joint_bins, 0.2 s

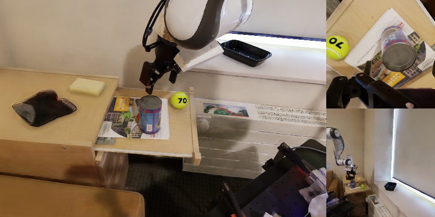R joints 9 11 3 -145 -3 167 3, 497 108 104, 18 3 -98, -16 99 0, 86. Camera 74 410 458, 61 -46 -64, -55 -83 7

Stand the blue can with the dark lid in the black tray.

128 132 129 128 129 134 127 254
